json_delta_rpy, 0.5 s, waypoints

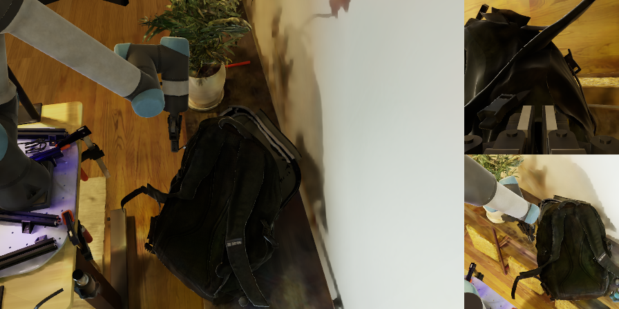R 427 52 493, -18 -54 -82, 11 82 -56, 6. Camera 469 -583 1333, 11 56 -82, 98 -20 0

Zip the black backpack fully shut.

{"arm": {"position": {"x": 48.5, "y": 6.9, "z": 80.5}, "rotation": {"roll": 29.5, "pitch": 7.3, "yaw": -10.5}, "grip": 0.00}}
